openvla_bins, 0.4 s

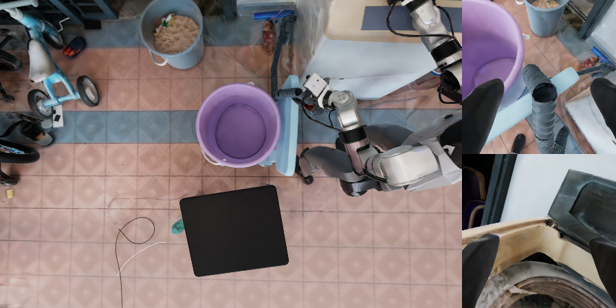R 450 -515 800, -54 -84 -8, 81 -49 -33, 83. L 243 -214 978, -54 -39 74, 59 -81 1, 80. Camera 1704, -6 -5 -100

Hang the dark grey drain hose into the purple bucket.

128 128 128 128 128 128 255 133 131 147 127 128 123 205
